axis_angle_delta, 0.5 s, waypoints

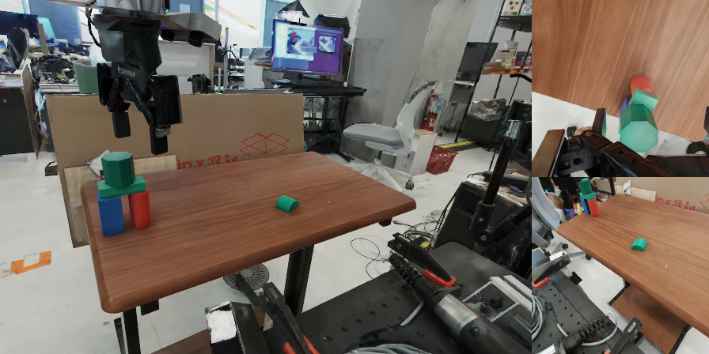R 561 246 128, 1 -1 -100, -93 -37 -1, 88. Camera 115 314 275, 77 -49 -40, -51 -86 8

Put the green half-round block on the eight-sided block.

position: -3.9 -20.8 -4.0; rotation: 0.43 0.55 0.72 1.6
